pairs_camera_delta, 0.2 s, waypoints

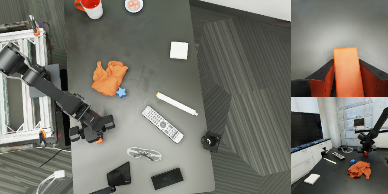R -205 174 1090, 19 69 70, -94 32 -6, 28. Camera 1125, 0 -18 -98

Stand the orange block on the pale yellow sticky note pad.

position x=+0 y=+0 z=+1 rotation rx=+0.0 ry=+0.0 rz=+0.1 grip=-17
